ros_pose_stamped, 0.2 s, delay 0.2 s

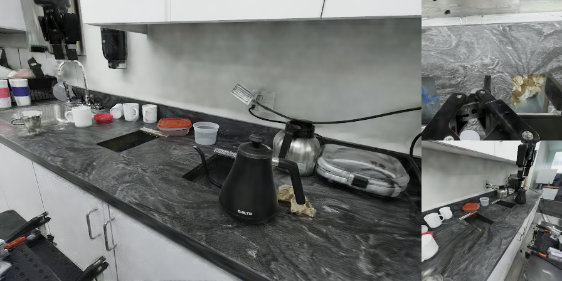R 329 142 334, 6 -2 -100, 4 100 -2, 66. Camera 13 -492 352, 81 47 -35, 52 -85 6
pose: {position: {x: 0.3287, y: 0.1419, z: 0.3339}, orientation: {x: 0.021, y: 0.999, z: -0.010, w: 0.032}}
gripper: {position: 0.0657}

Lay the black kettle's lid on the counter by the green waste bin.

pose: {position: {x: 0.3468, y: 0.0806, z: 0.3252}, orientation: {x: 0.013, y: 0.999, z: -0.008, w: 0.030}}
gripper: {position: 0.0664}
